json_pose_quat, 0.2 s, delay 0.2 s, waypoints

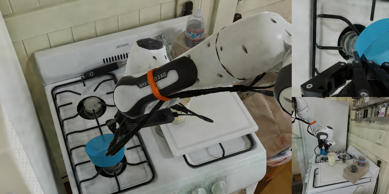R 470 270 101, -7 31 -95, 14 94 30, 4. Camera -99 554 1116, 52 -33 -79, -54 -84 0
{"arm": {"position": [0.470, 0.270, 0.101], "rotation": [0.044, -0.065, -0.985, -0.156], "gripper": 0.004}}

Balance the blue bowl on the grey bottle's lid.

{"arm": {"position": [0.473, 0.250, 0.207], "rotation": [-0.070, -0.049, -0.988, -0.131], "gripper": 0.000}}
